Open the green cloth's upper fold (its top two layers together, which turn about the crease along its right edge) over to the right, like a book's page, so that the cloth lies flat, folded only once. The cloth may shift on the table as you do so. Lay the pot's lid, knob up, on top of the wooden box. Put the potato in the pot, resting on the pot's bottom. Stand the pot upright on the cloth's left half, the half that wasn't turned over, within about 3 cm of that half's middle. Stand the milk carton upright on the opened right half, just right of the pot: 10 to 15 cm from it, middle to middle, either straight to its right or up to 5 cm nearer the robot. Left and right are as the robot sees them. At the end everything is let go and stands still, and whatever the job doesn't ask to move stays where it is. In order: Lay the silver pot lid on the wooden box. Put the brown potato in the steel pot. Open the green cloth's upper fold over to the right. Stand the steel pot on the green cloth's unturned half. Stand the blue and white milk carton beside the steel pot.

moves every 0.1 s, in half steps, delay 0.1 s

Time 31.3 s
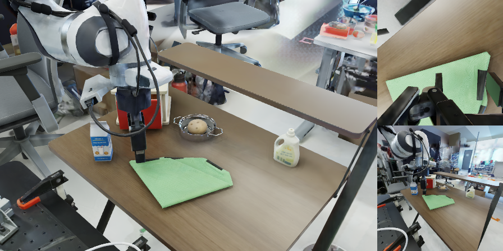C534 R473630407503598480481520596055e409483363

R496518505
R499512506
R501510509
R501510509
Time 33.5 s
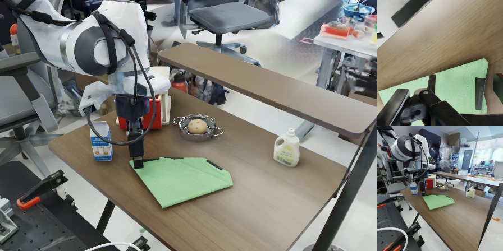C534 R472635408503598481484519597069e410485365

R505520498
R504518495
R502518494
R502516494
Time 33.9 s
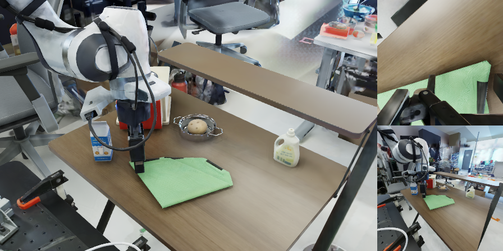C534 R472638408503598481484519597070e411487367

R502512494
R502506496
hold
hold
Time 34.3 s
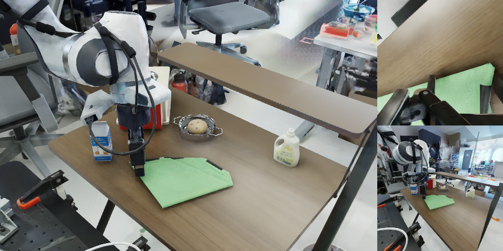C534 R472640407503598481485520597070e411488368

hold
R502500501500496500460
R501500498500496500460
R501500498500498500460
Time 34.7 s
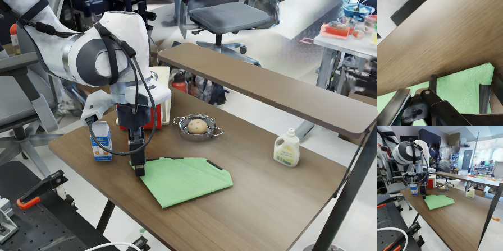C534 R472640407503598481484519597062e411488368

R501500498500498500460
R501500498500500500468
R499500497500500500478
R499504493498500499487
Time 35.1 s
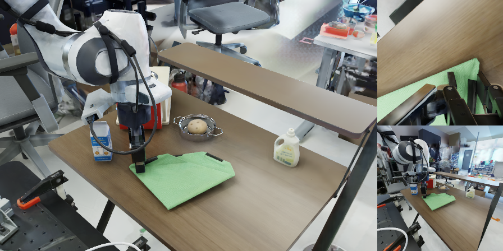C534 R472639408503598482483518597024e411488368

R498508490
R498508488
R498508488
R498508488
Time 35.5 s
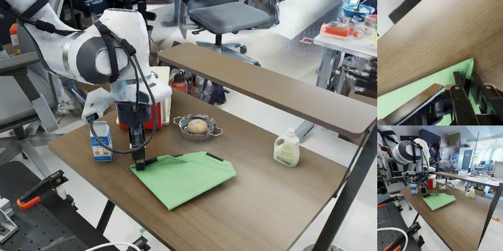C534 R472639408503598482483518597016e411488367

R498508488
R498508490
R498508490
R498508490
R498508490
R498506490
R498508490
R498508490
R498508490
R498506490
R498500490500500500500
R497494492502500501500
R497486492506500502500
R497480492510500502500
R497480492508502501500
R496482494506502502500
R494482498
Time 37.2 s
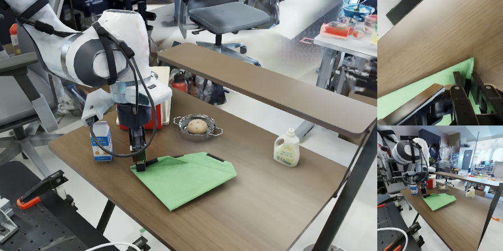C534 R473639407504599484483516597016e411487367

R495482502
R494482504
R494482504
R494482504
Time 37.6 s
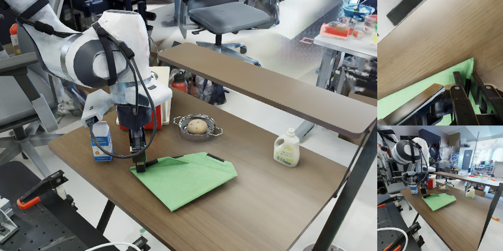C534 R473639407503599484484516597016e412487366

R495482507
R495486507
R496492505
R497496501
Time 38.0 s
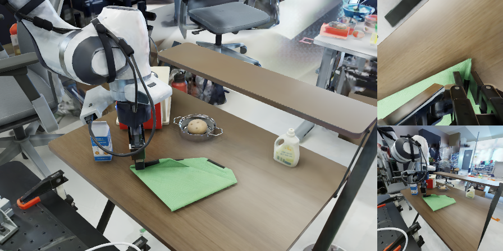C534 R472637407503599486484514598016e412485365

R500500500
hold
hold
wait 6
R513500501506504492514
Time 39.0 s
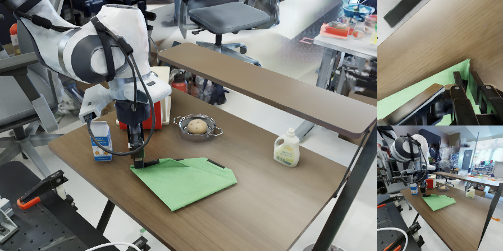C534 R472636407502599486484514598016e412485364

R523498503513508486514
R539498506516512478511
R542496503518516479500
R542496503515516480500
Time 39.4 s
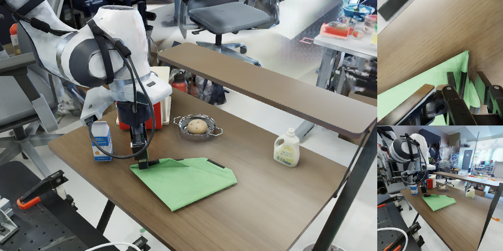C534 R475636408507599491486510598030e412485364

R532496503511512485500
R529498504510510487500
R526498505510510487500
R527500503510510487500
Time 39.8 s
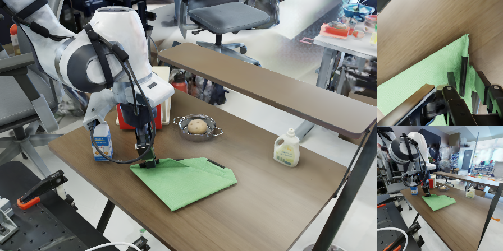C534 R479635409513599496490506599029e412485364

R527502503509510489500
R527504503507510488500
R527504503507510488500
R523504503507510490500
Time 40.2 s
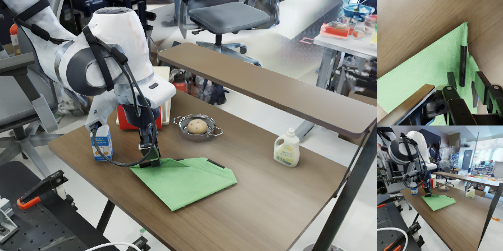C534 R482635409517599499493503600029e413485364

R517506501506508492500
R513504501505506493500
R510504502503506493500
R508504501502506494500
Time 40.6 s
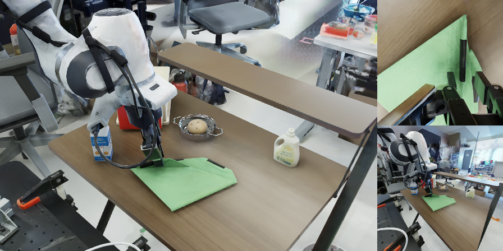C534 R484635409518598500495501600029e413485365

R506504502502506494500
R504504502502504496500
R502504501
hold
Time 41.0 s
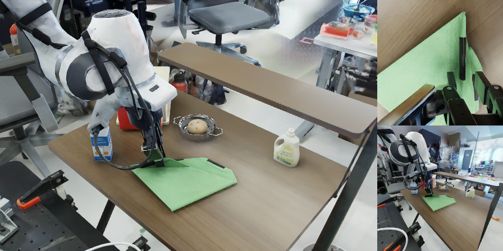C534 R485635409520598500497500600029e413486365

hold
hold
hold
hold
